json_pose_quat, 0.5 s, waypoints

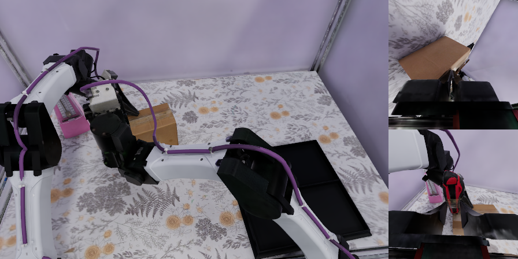R 401 188 217, 96 27 2, 27 -96 0, 35. L 469 138 129, 9 -76 -64, 25 -60 76, 0. Camera -105 -3 718, 63 -5 -77, -9 -100 -1
{"right": {"position": [0.401, 0.188, 0.217], "rotation": [0.097, -0.693, -0.093, -0.708], "gripper": 0.035}, "left": {"position": [0.469, 0.138, 0.129], "rotation": [0.424, 0.895, 0.134, -0.015], "gripper": 0.000}}

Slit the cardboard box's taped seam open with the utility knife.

{"right": {"position": [0.398, 0.190, 0.207], "rotation": [0.097, -0.699, -0.102, -0.701], "gripper": 0.000}, "left": {"position": [0.466, 0.140, 0.117], "rotation": [0.407, 0.903, 0.140, -0.024]}}
